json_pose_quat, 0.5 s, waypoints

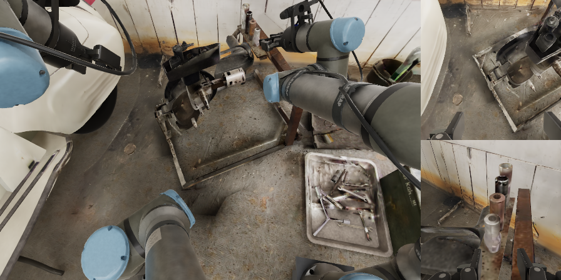R 736 -46 447, 65 55 -52, 64 -76 0, 43. L 372 346 603, 46 -1 -89, 3 -100 2, 88. Camera 33 4 944, 48 14 -87, 17 -98 -7
{"right": {"position": [0.736, -0.046, 0.447], "rotation": [0.168, -0.818, -0.300, -0.461], "gripper": 0.043}, "left": {"position": [0.372, 0.346, 0.603], "rotation": [0.008, 0.971, 0.017, 0.237], "gripper": 0.088}}

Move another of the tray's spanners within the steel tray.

{"right": {"position": [0.545, -0.216, 0.446], "rotation": [0.115, -0.873, -0.250, -0.403], "gripper": 0.044}}
